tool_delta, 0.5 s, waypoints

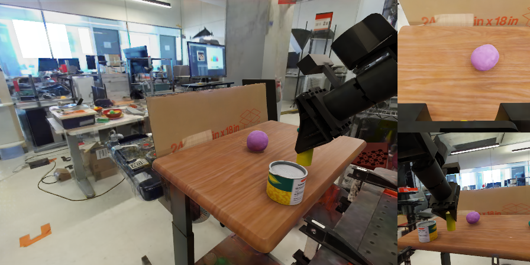R 224 170 383, -49 66 56, 75 -1 66, 26. Camera 240, 0 33 94, 100 1 0

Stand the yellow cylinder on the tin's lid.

R539437453514507488474
